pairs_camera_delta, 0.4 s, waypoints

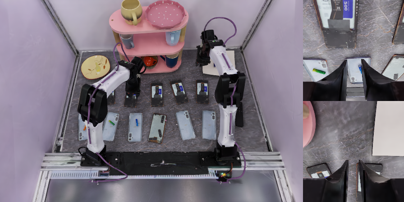R 282 -223 1102, -2 -2 100, 99 12 2, 17. L -98 -27 1040, 3 36 93, 100 4 -5, 23. Camera 989, -4 -46 -89

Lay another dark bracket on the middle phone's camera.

R: position x=-115 y=+122 z=-43 rotation rx=-10.2 ry=-2.4 rz=+3.4 grip=-1 | L: position x=+14 y=+62 z=-47 rotation rx=+10.4 ry=-6.5 rz=-3.1 grip=-1
